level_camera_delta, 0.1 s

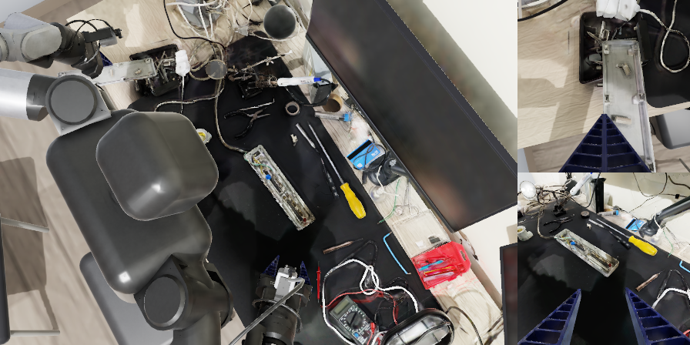R 76 1314 111, 20 50 84, 97 0 -23, 58. L -413 1364 659, 40 90 18, 30 6 -95, 2. Camera 1471, 0 97 25, 100 0 0

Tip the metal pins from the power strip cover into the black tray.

R500500500500500500501 L499500503500499501498
